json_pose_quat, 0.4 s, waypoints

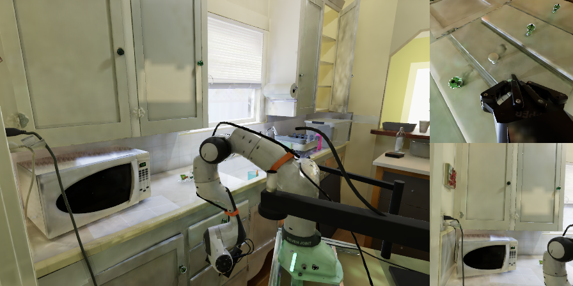R 417 -162 -258, 47 -75 -47, 31 64 -71, 0. Camera 8 795 549, 37 -90 -21, -93 -38 0
{"arm": {"position": [0.417, -0.162, -0.258], "rotation": [0.293, 0.038, 0.855, -0.425], "gripper": 0.000}}

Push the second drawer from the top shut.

{"arm": {"position": [0.367, -0.128, -0.204], "rotation": [0.287, 0.025, 0.856, -0.430], "gripper": 0.043}}
